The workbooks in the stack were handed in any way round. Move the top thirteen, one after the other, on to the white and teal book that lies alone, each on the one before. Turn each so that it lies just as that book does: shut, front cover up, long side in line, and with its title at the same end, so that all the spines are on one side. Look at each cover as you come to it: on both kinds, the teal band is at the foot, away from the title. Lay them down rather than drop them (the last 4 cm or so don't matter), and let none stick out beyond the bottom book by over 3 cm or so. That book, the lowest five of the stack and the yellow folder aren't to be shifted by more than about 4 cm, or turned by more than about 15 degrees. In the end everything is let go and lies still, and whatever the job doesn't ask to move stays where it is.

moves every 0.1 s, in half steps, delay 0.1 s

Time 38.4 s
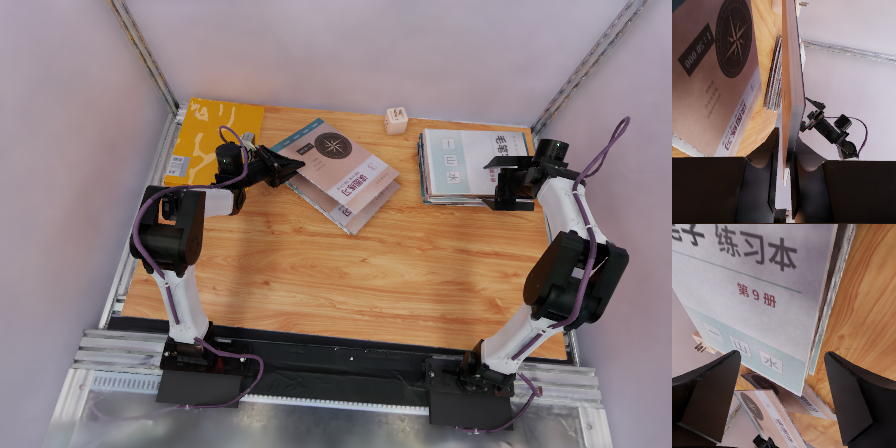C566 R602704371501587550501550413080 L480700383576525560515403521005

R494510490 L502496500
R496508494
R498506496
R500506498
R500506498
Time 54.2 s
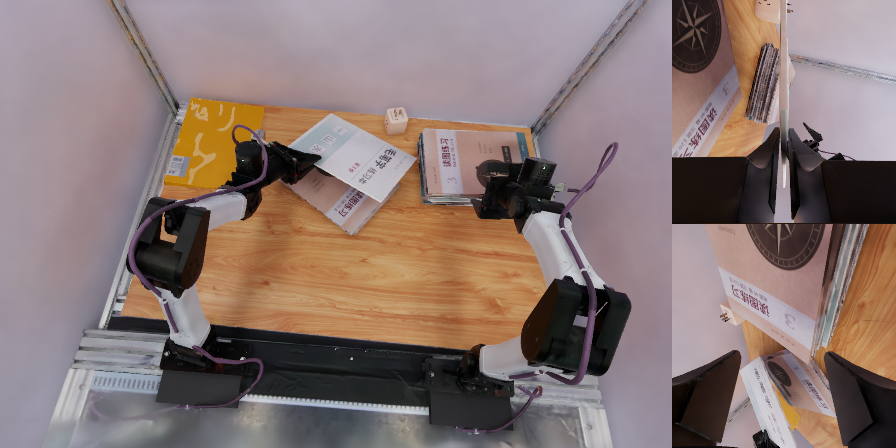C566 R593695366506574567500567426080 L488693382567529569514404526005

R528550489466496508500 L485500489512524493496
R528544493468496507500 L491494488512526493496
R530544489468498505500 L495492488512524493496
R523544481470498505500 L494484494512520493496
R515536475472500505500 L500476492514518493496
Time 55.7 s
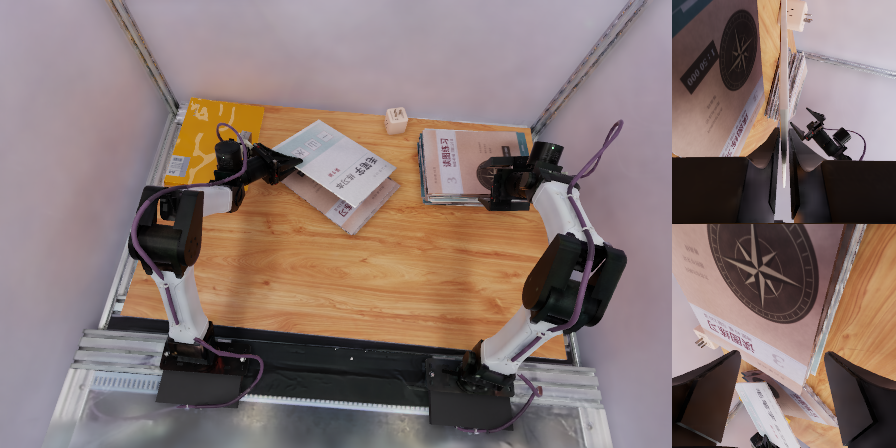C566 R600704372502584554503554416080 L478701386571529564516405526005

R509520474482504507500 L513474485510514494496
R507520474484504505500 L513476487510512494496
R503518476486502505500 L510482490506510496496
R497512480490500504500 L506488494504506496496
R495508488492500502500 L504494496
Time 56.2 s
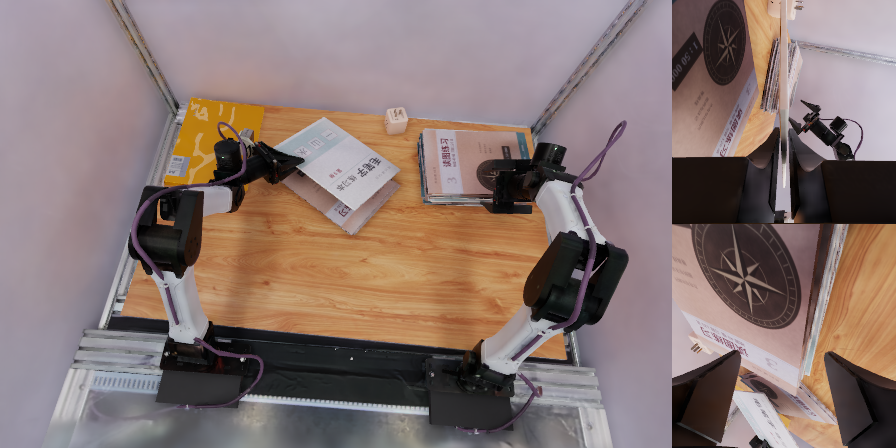C566 R602706370501587550501550413080 L479698384575525561515403521005

R498504494
hold
hold
R500498504
R500498504
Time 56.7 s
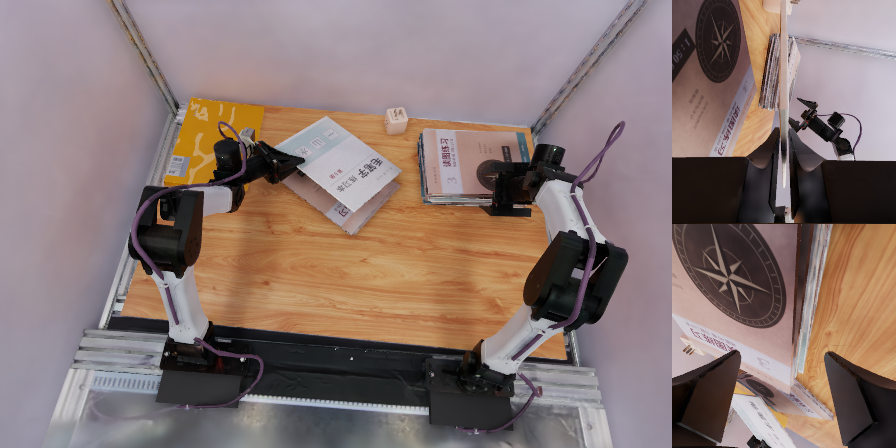C566 R601707368500588547500547412080 L480698384576523560514403519005

R500498504
R500498504
R500498504
R500498504
R500498504
R500498504
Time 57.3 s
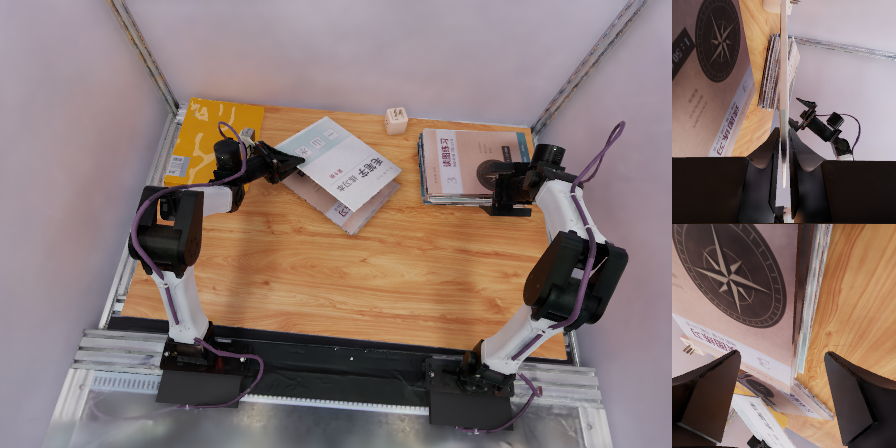C566 R601707368500588547500547412080 L480698384576523560514403520005

hold
hold
hold
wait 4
R498526506 L498522498494500504496
R497554512 L498544498490498508496
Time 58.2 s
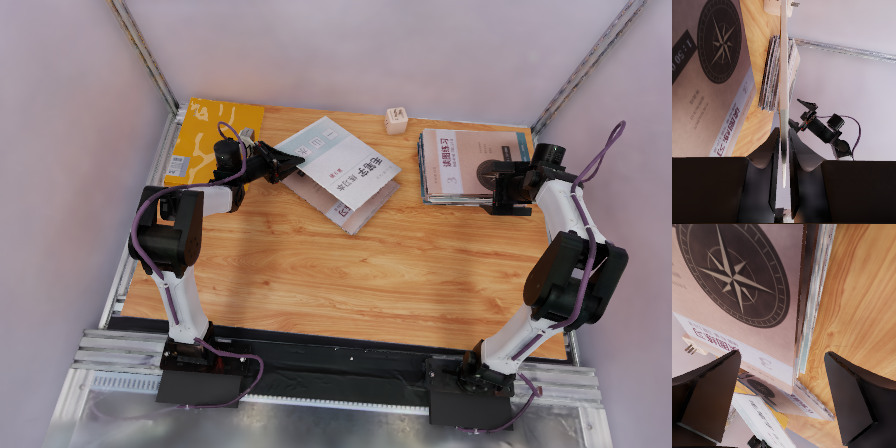C566 R602707369500588548500548412080 L479698384576524561514403521005

R496568510 L498562500489498513496
R496576500 L500576502489500513496
R493574484 L498590500489500513496
R493568478 L496590496489502513496
R492570464 L494576496487502517514
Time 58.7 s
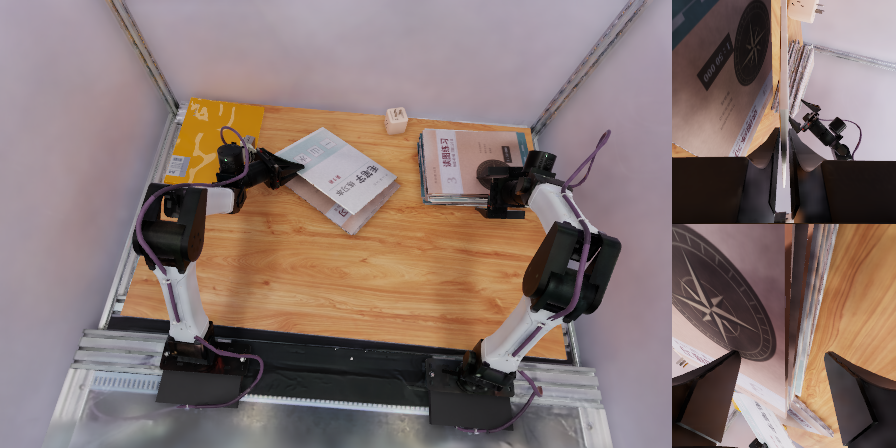C566 R602716372500587550501550413080 L478709384573533560519406529004

R491582442 L496562496485502519514
R492580414488504503500 L498566496475502523527
R489576392480502503500 L498570496471502525516
R486572370472502505500 L498558490471502527522
R486570374466500506500 L499552484475502523512
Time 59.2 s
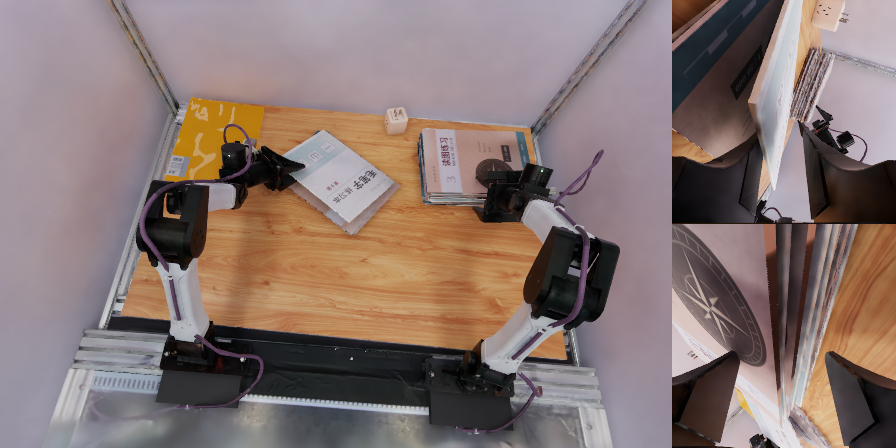C566 R602717370502579562501562421081 L478713386570543557526410535035

R488570368464500506500 L497542476475504523509
R488564368464500506500 L482536461481504517500
R487558354464500506500 L470526449487504513500
R488558368462500506500 L472518455492504508500
R487532394464500506500 L472508451496504506500
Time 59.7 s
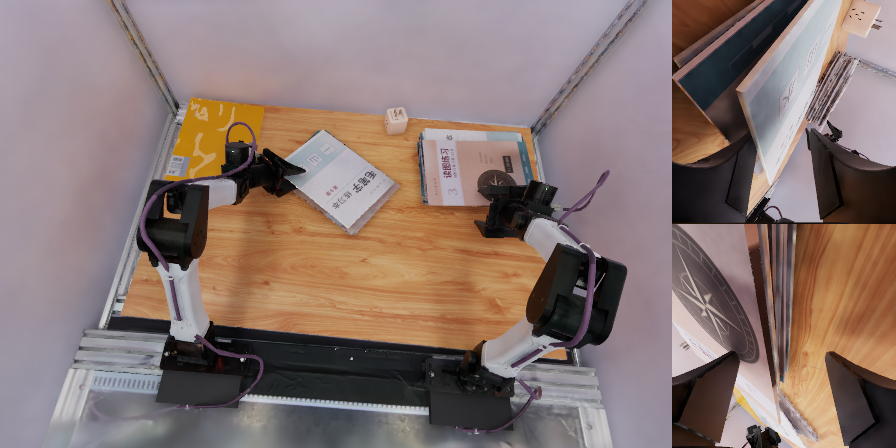C566 R602717359502579561501561421082 L476718381566554552533417544044

R486506417466498506500 L468498455498504506500
R487480425468498505500 L466496449498506504500
R489456434472500505500 L466492447498506504500
R496450462494500502500 L463476440506508496500
R502446492516500499500 L463466430510508490500
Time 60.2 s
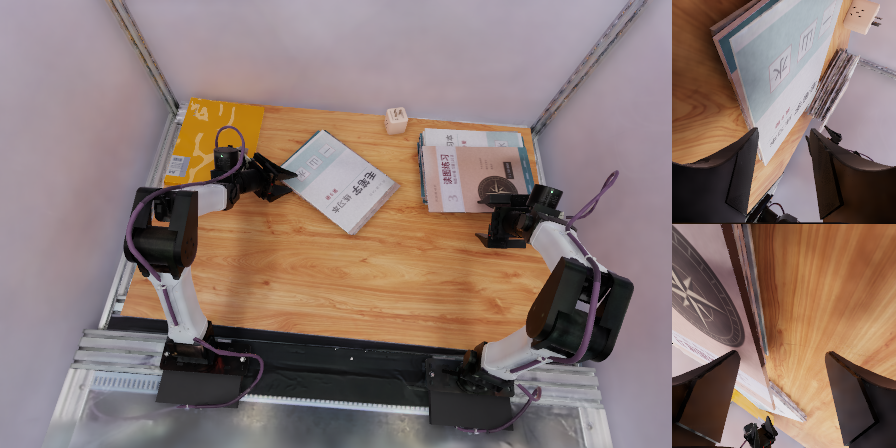C566 R600715352499585552500552415081 L471715377565553554533416543044

R504460500522500499500 L469468435511508487500
R503484512532500499492 L488470458511512487500
R499498524540500502492 L507478476507516488500
R500502538550500502488 L519490481501518488505
R502490554558502501493 L521492483497518488505
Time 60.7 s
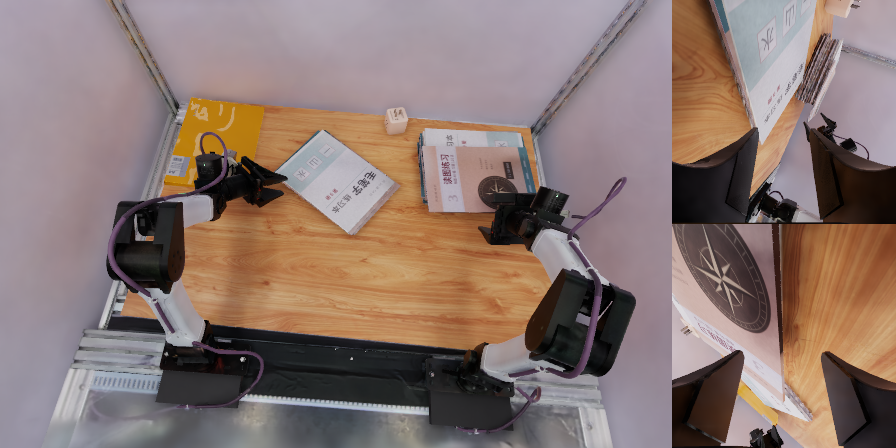C566 R600712354501576565501565424072 L467707371571544555527411536045

R507482568564502499490 L526488491497518486507
R507484570566500501494 L530484497497518486500
R504484548564500501460 L534484500495518486506
R499476528564498501460 L538490498493520486500
R500462508556500499460 L542492496491520486506
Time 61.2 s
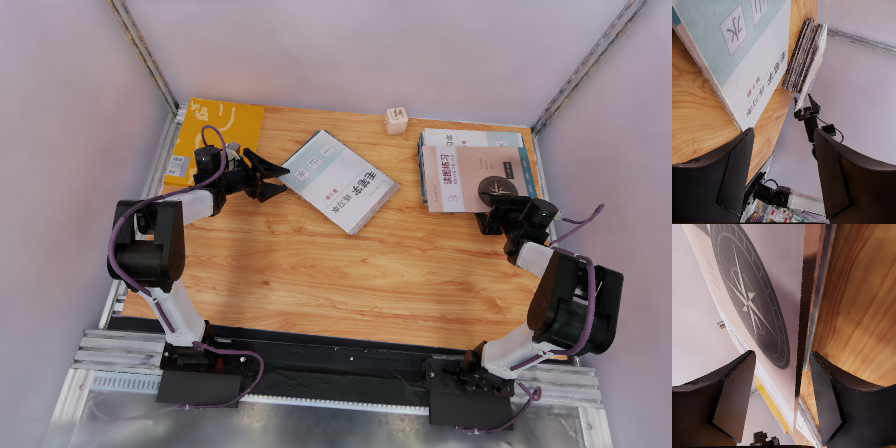C566 R601714364501552585500585448028 L470701373577537552523408532054

R502458498546500498472 L544494494491520484500
R504460492532500499476 L542494494489520484506
R501480484514500501483 L542494496489520486500
R497498476496500502490 L540492498491520486506
R495506472484500503494 L540490498491520486500
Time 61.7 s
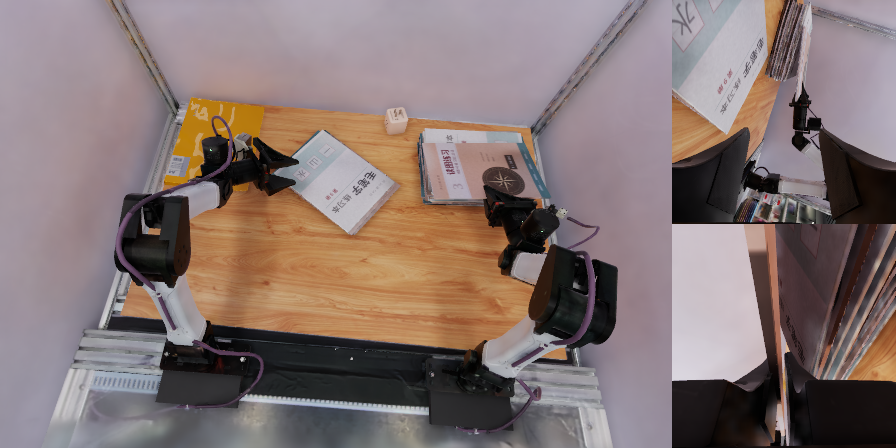C566 R602702368502527596501596473006 L477695375584530545518406530062

R497484478484500503494 L540494496491520486506
R497464486486500503494 L540494498491520486500
R471460483488488507495 L540494498491520486506
R445456478490476510495 L540494498491518486500
R443468477492474510495 L530500495494516490500
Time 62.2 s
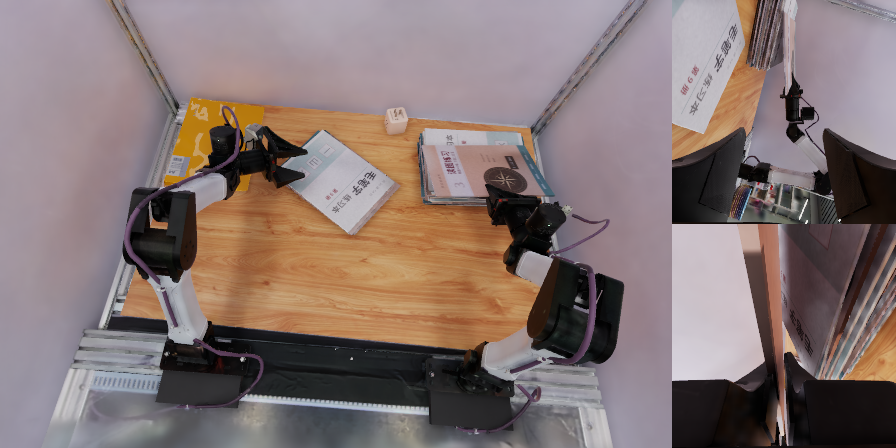C566 R600698366500533594500594467006 L483689377589523538513405528070

R427462475499466512495 L528504495494514490500
R409456476503460514495 L526504497494514492500
R401452476503458514495 L526504499494514492500
R391444473505454516495 L530502499494516492507
R391436473507452516495 L530502499494516492507
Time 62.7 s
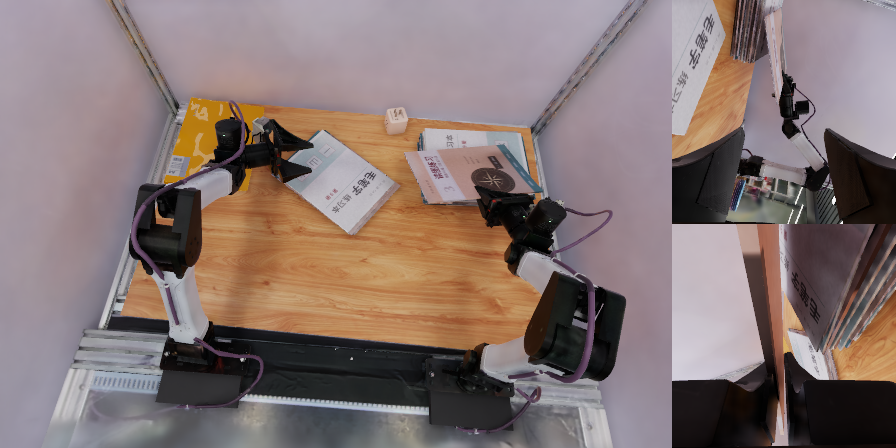C566 R589694363482536592501593464006 L487684378592518534509404527072

R403436474509456516495 L528506499494514492505
R403430476511456516495 L528506499494514492500
R401424474513456515495 L528508499494514492500
R409422476515458513495 L526508499494514492500
R405416474517456513495 L524508499494514492500
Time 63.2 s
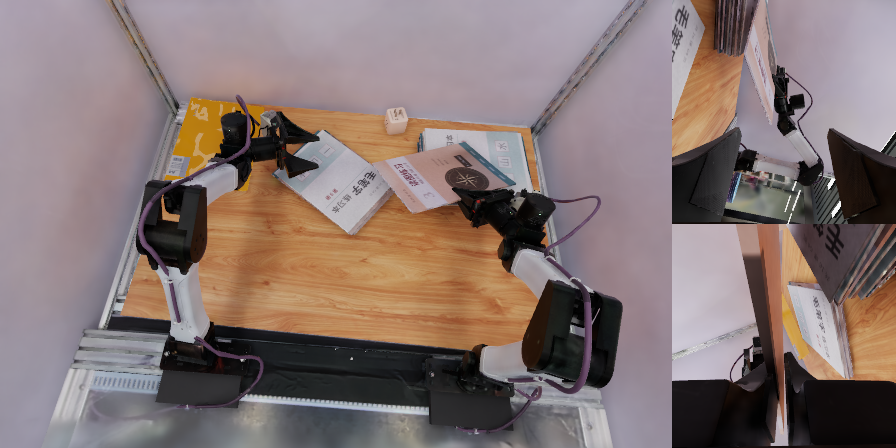C566 R572690359459535584501592462006 L491680380595513528505404526077

R405412474519456513495 L524508499494516492500
R411416476519460513495 L520510499494514492500
R409416472519458513495 L520512499494514492500
R415420470517458513495 L518516495494514494500
R423420471517460511495 L518518497494514494500
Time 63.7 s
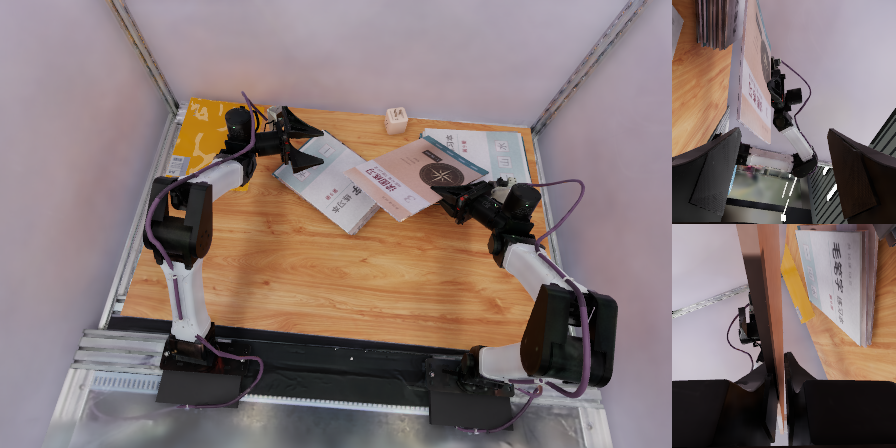C566 R557684357440530575503593465006 L494677380597507523501403526077

R435428473517466511495 L516518497494512496500
R445436474515468511495 L514522497494510496500
R453446478513470511495 L512524497494510496500
R457448482512472509495 L512526497494508496500
R461452484512474509495 L512528499494508498500
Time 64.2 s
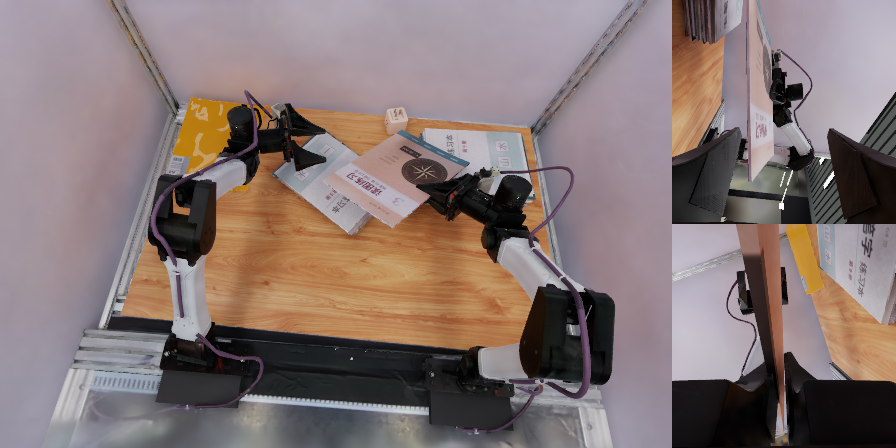C566 R548678355429524566503595468006 L495676381598504519499403526077

R465462484510476508495 L512526499494508498500
R471466485508478508495 L512526499494508500500
R473466487510480508495 L510528500494506500500
R471464489510478508495 L510530500494506500500
R471464487510478508495 L512532499494506500500
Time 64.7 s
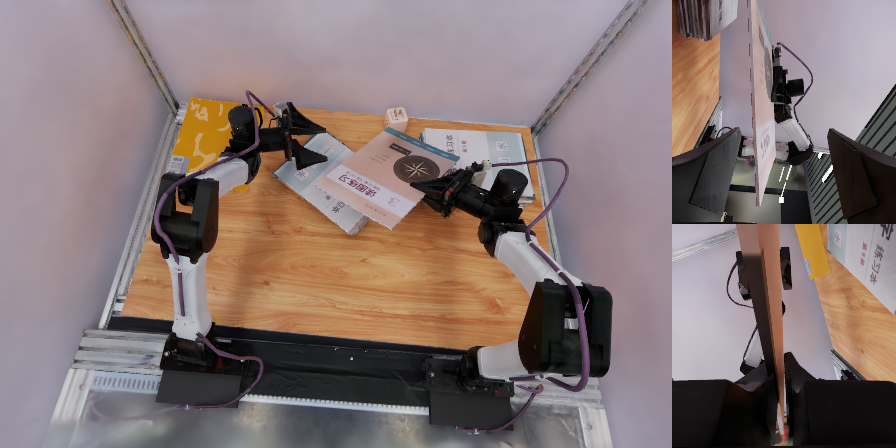C566 R545676354424523561503595469006 L496675381599502517497403525077

R475464489510480506495 L510534502494506500500
R481466487510484506495 L508530500492504500500
R487468487510488506495 L506520500494502500500
R487474487508490504495 L504514500
R489474488508490504495 L504514500
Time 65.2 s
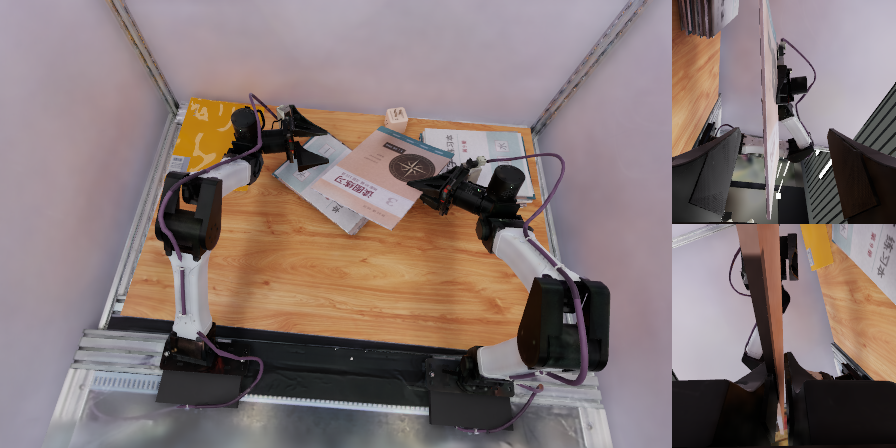C566 R543675354421521557503595470006 L497678381599501515497404527077

R489474488510490504495 L504514500
R490476490508492504495 L502510500
R492478492508494502495 L500504500
R496482496508496502495
R500486498506498500495
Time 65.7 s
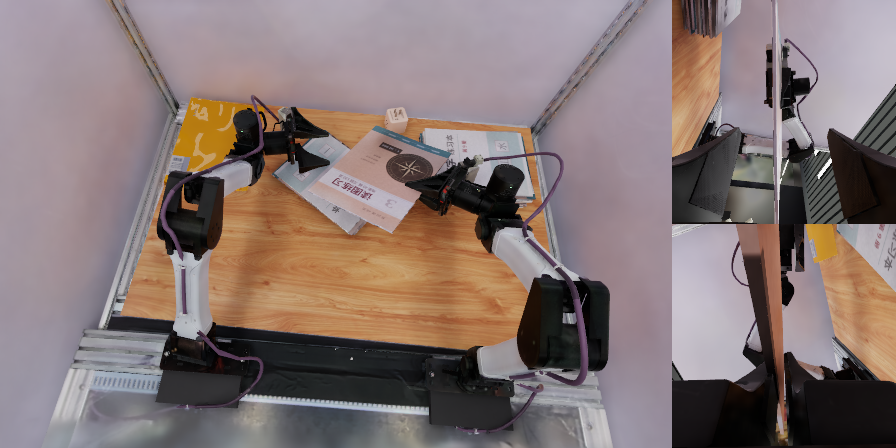C566 R541673353418519554503596471006 L497679381599502515498404528077

R502490500
R502494500
R504496500
R502498500
hold
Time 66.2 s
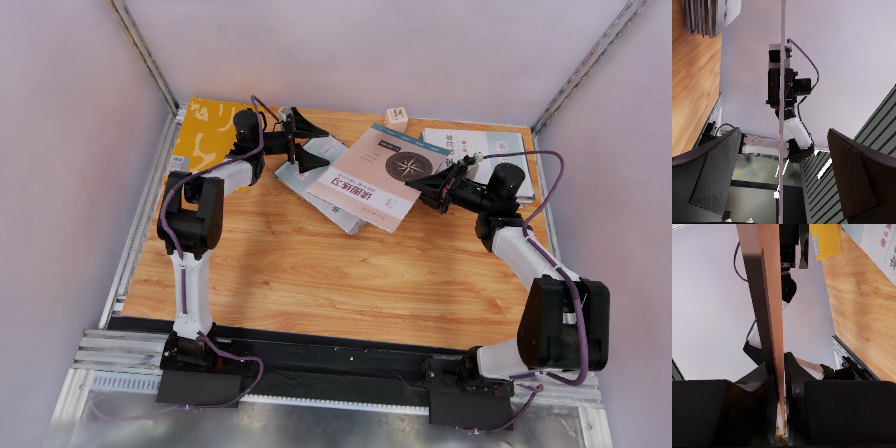C566 R541672353417518553503596473006 L497679381599502515498404528077

hold
hold
R502502502
R502504502
R502504502
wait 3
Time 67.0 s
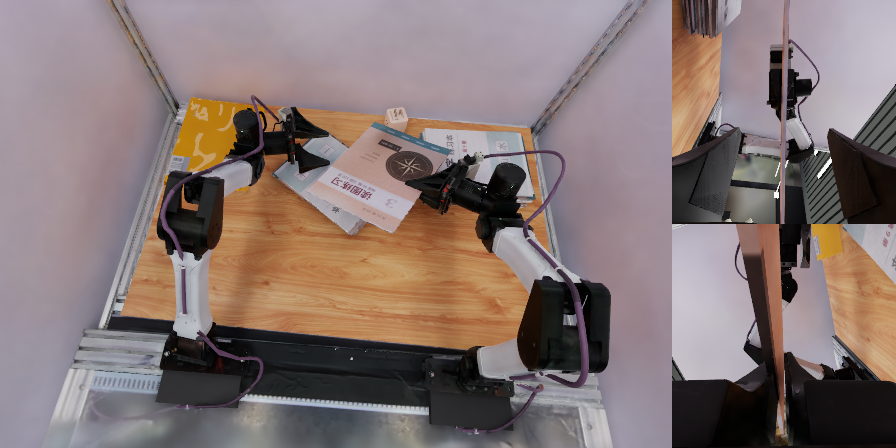C566 R541671353417517553503596474006 L497679381599502515498404528077

hold
hold
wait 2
L525496483
L549490468
L560488461500500498500
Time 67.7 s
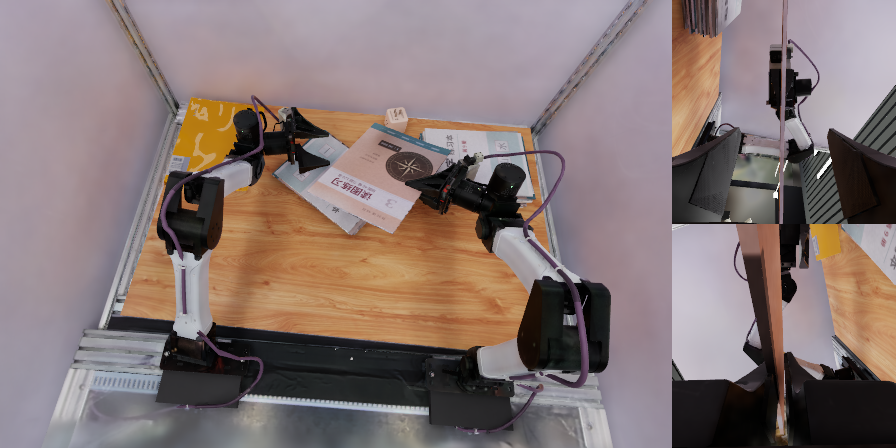C566 R541672353417518554503596473006 L499680380599502514498405530077

L572478453
L572462453508496496500
L555454466510492496500
L541454474512492495488
L529460485510492496488
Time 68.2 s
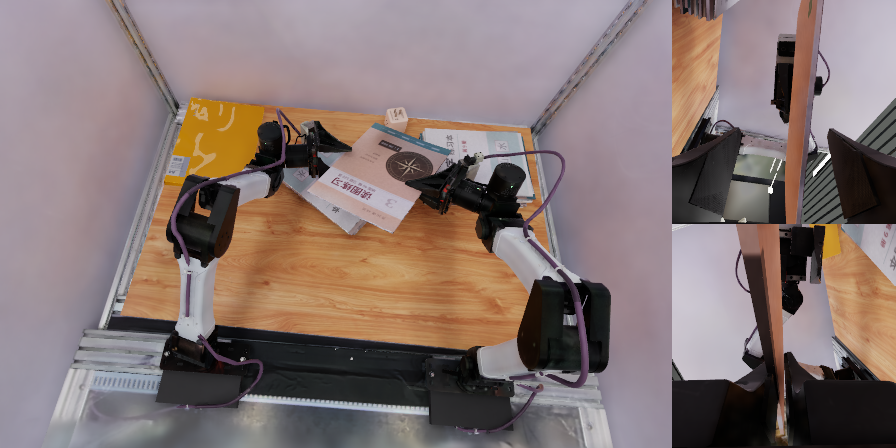C566 R541672353418518554503596473006 L512680371599503511500405532074

L514468493508492496460
L508474496508492498460
L502474496508494498460
L500474496508494498467
L500474494508496498476
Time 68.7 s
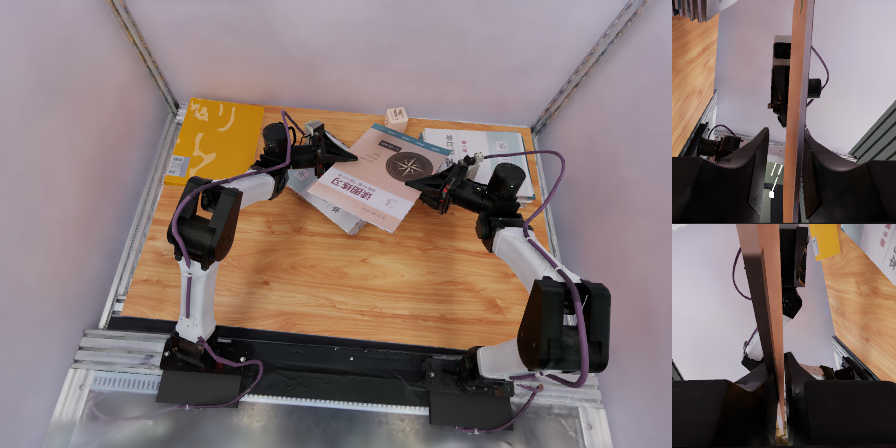C566 R541672353418518554503596472006 L514679371599503513499405531017

R500496502 L500480492506498498490
R500494502 L502486492504500498495
R500496502 L502486494504500498495
R500496504 L502488494504500498495
R504496502504502500520 L502488496
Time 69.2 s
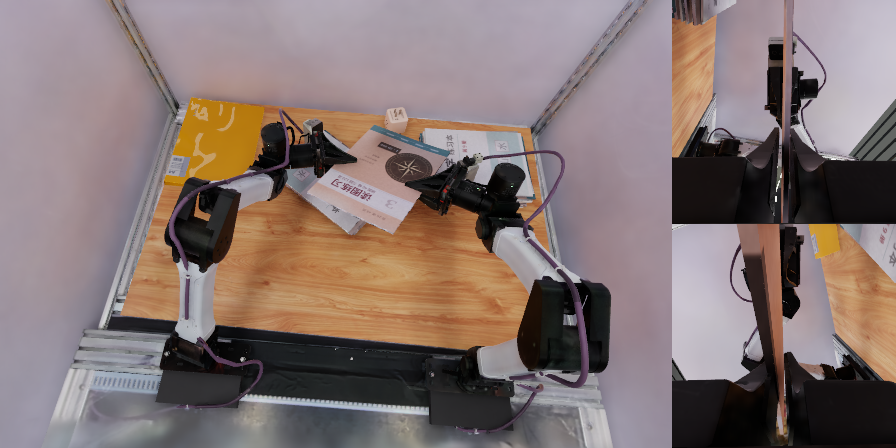C566 R541672352417518553503596472006 L514678370599502515498404529005

R508498500502502500520 L504492496
R533494482500502500538 L504494496
R554498464494502500522 L502494498
R558506459490500500515 L496494502
R564516445484498503516 L491500512504486504495
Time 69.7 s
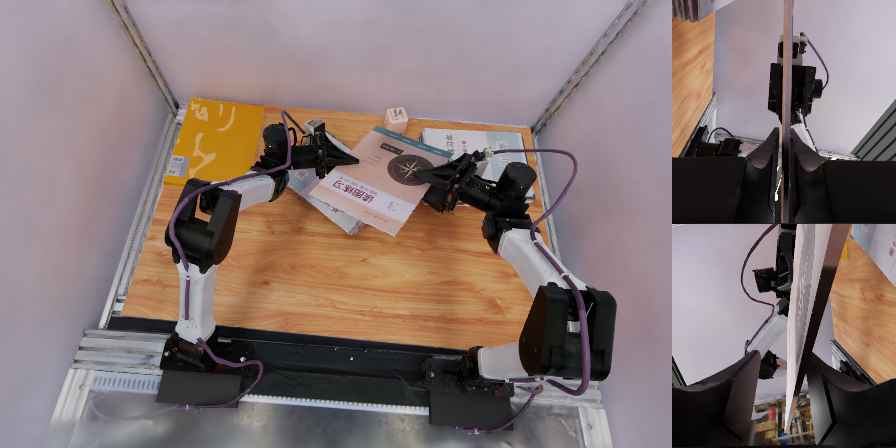C566 R547666352419514557504598482045 L515677369599502514497405530005

R563526435480494503515 L485510523506472508495
R549534442478494505511 L487514523506472508495
R535552466466502502500 L481516525507462512495
R518568495456512502500 L477518525507456514495
R523584523448522498506 L467524524507448516495
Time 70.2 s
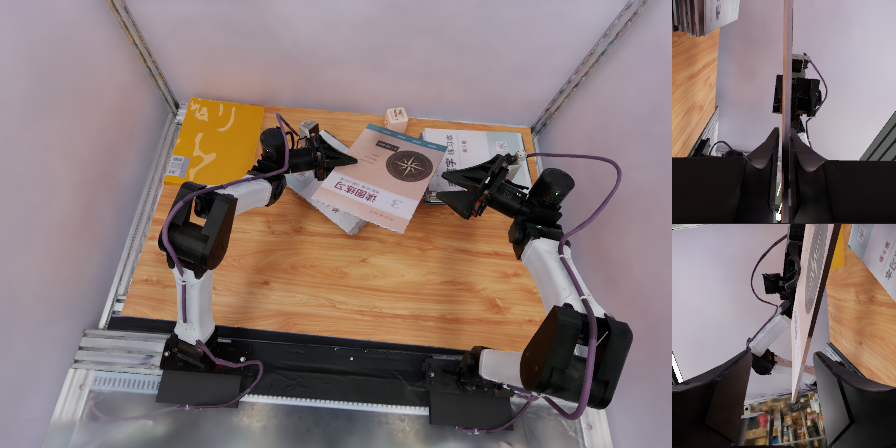C566 R557663348421514560505599484059 L513678370596505526498404527005

R534586549448532494506 L465522526509444518495
R547592562448536490507 L465522528511444518495
R555604564446538490500 L465522528511444518495
R544596542452528494500 L473516525511456514495
R550600536452530492500 L471516525511456514495
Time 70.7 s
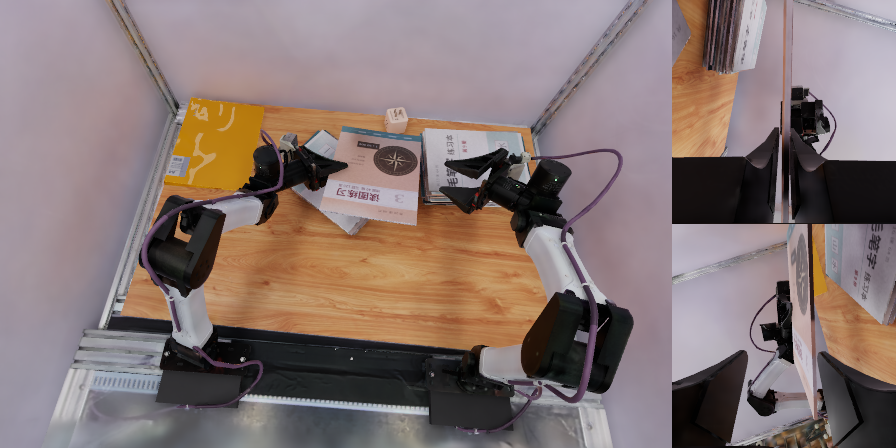C566 R564671359435530570506594466067 L506684370582515555501403526005

R556602534452530490500 L469514527511454514495
R547590524456526492500 L475508521511462512495
R553600522454528492507 L471504521513460511495
R559608515452528490507 L467500524515456511495
R548596508456522494505 L471498519514462509495
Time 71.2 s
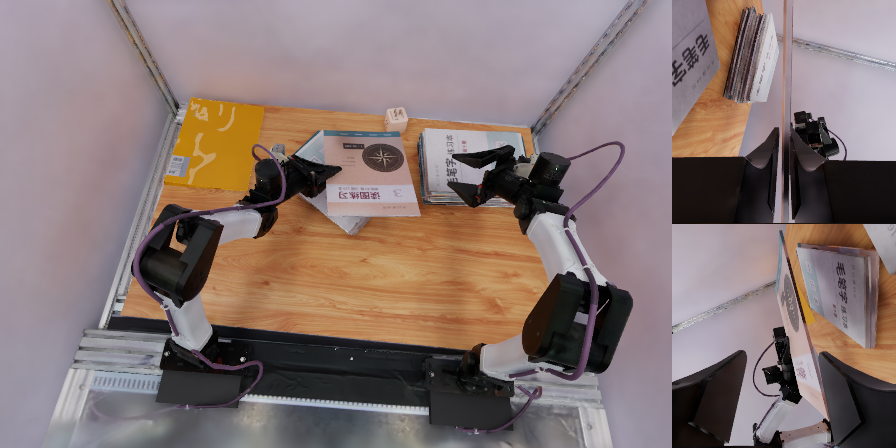C566 R572678367448543574507588454073 L502689371567522571504404526005

R556602505454526490500 L469498521516460509495
R560608501449528488500 L467494524519456511495
R570614501447530484507 L461494522521448513495
R580622496445532484507 L457494520521444513495
R579626482443532485508 L455488522523444513495
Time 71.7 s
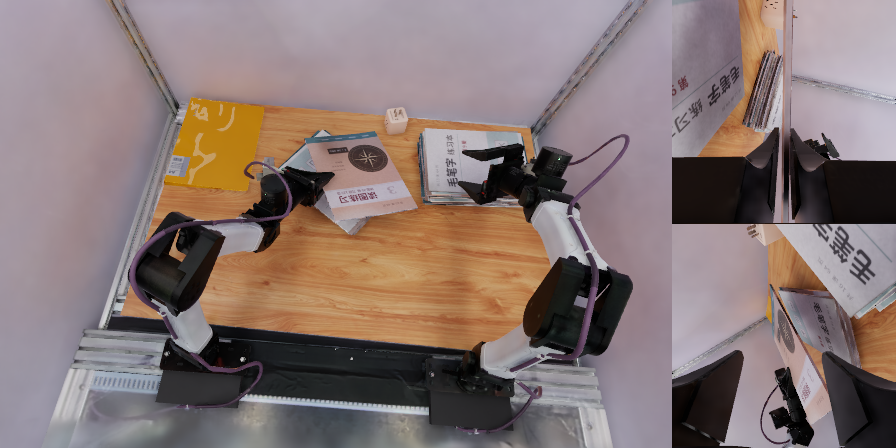C566 R583687373466557575506581441080 L497696370547528584509404526005

R573622473443530485500 L455484526521446511495
R559608467447524488500 L457480528520452509495
R548596464451522488500 L461476526520456507495
R540590458454520490500 L467476522518460507495
R536586456454518492500 L471480517516464505495
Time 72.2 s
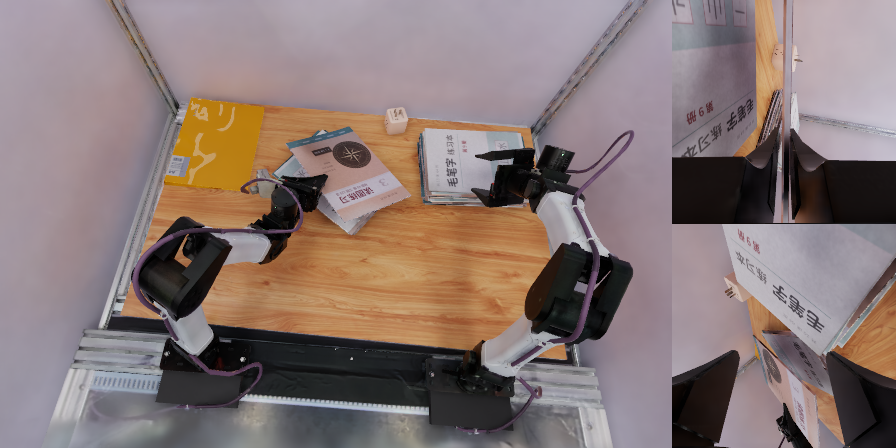C566 R594695375482570569505571430083 L493698371525527593513404524005

R530582457456516494500 L477484515514468505495
R520576457460512500500 L479484515514474501495
R518574455460512498500 L483486513514474503495
R516572455460512498500 L487490513512474503495
R518570459458514496500 L490496510512472505495
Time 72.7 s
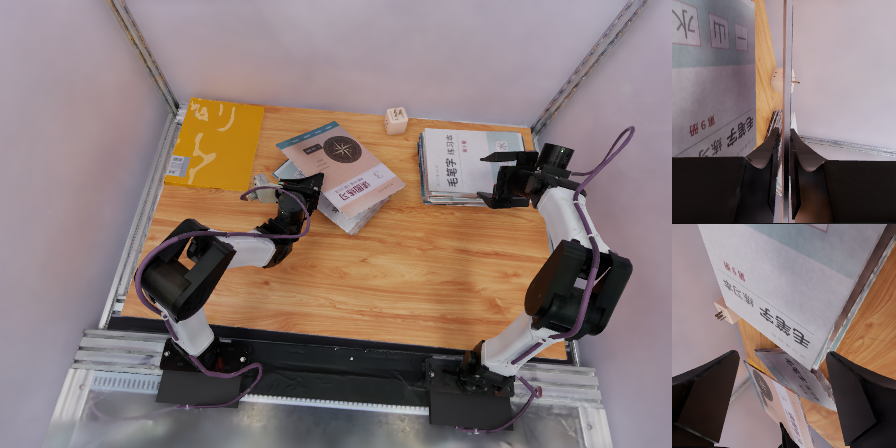C566 R599698374492577564504564423083 L490696372511524597514403522005

R514568457460512498500 L492498510510476506495
R508568458462512498500 L493500512508476506495
R502566458462510498500 L497500516508476506495
R498564458464508502500 L497500518508480504495
R496562460466508504500 L499498520508484502495
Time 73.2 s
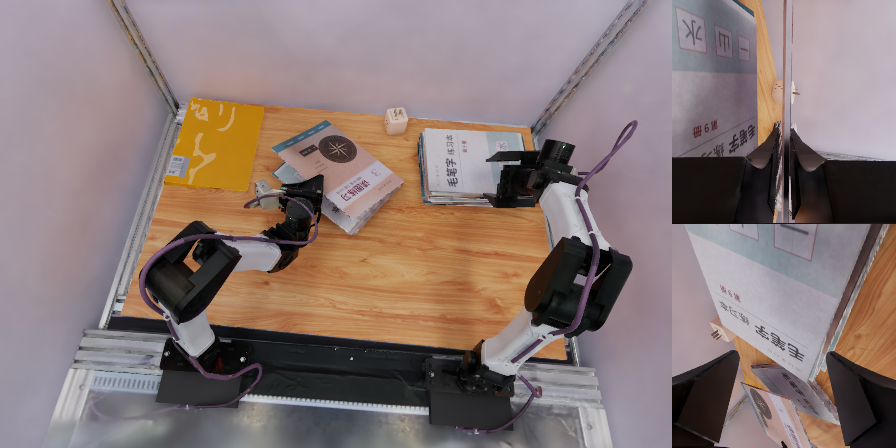C566 R603699374500580560503560420083 L490697370502522598515404522005

R490562458468504505500 L497496520508488500495
R486562457470504507500 L499492520508490500495
R486560459470502507500 L501490520508492498495
R484560461472502507500 L503490520508492498495
R484556463474502507500 L503492518506494498495
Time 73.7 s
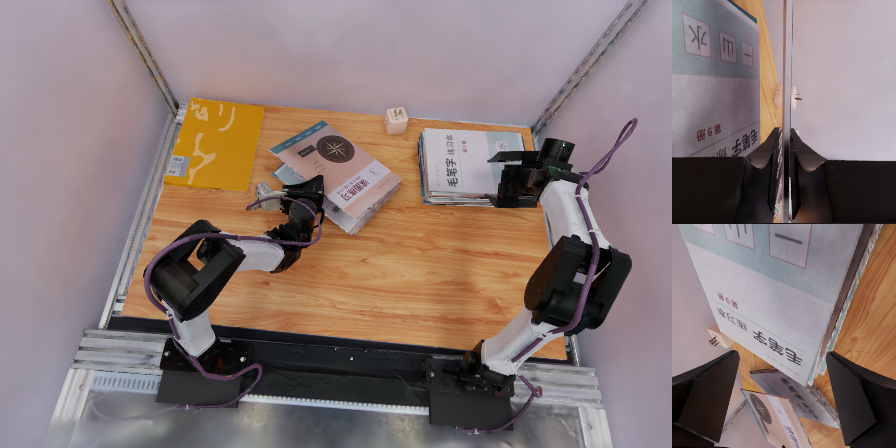C566 R603701373502582557502557418083 L490698371498521598516404521005

R488542466478502507500 L501492512506496498495
R493526472484502505500 L500492504
R495516478490502504500 L500496502
R497510486
R500508492
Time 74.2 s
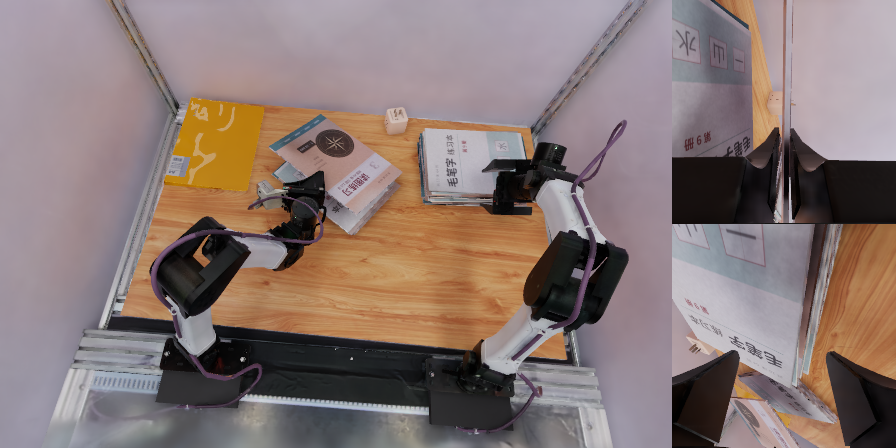C566 R602706369500588548500548412083 L490696373496518598514403518005

R500504496 L502504500
hold
hold
hold
R496528504502502500500 L496524508494500504495
R492556508502504500500 L489546519488500509495
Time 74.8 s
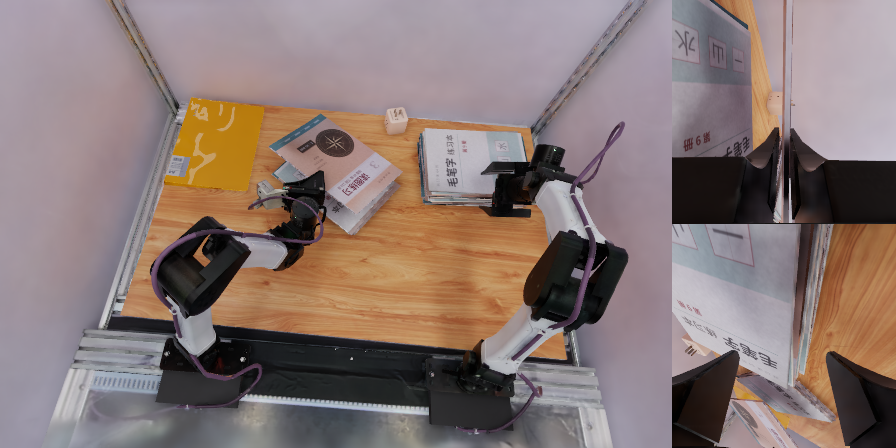C566 R601708368500588547499547412083 L490696373496518598514403518005

R492554510 L489548517488500509495
R497548516504504498500 L492558510488500511495
R501536522508502496500 L492562506488500511495
R505536516510502496500 L494568502488500511495
R504546506508500496500 L490568498488500509495
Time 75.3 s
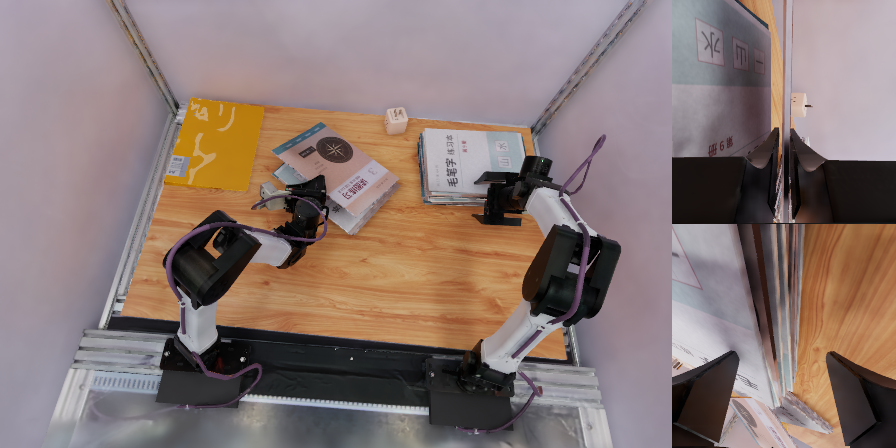C566 R600717367500589545497545411083 L490705374495523597519405524005

R501562482 L490556496486500511514
R500580454 L488554495479500517513
R499576424490502498500 L488560495471500523526
R496572400482500499500 L486566493465500528515
R492568376474500501500 L481558487463500530522
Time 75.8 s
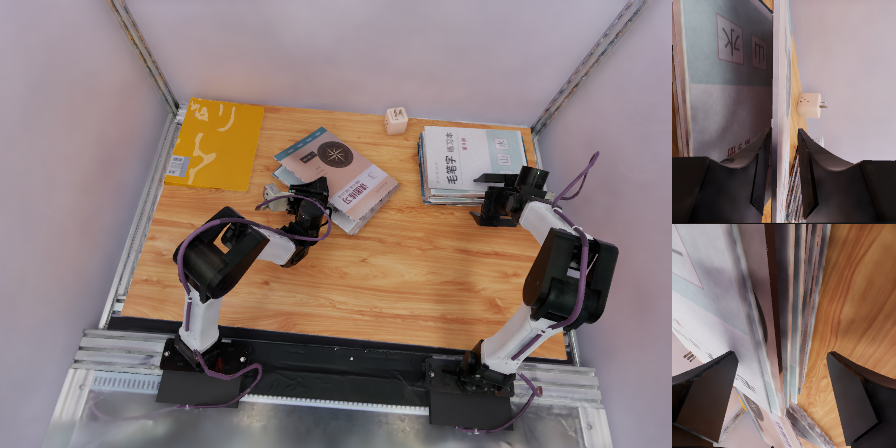C566 R600719370502580560498560420084 L491710375494527596522406528026

R492566358468498503500 L475550479461500532513
R491560354466498504500 L458544462467500526509
R491554354464496504500 L446532446475500519500
R491528380464496502500 L441518439483500513500
R492500406466496504500 L439518437485500513500
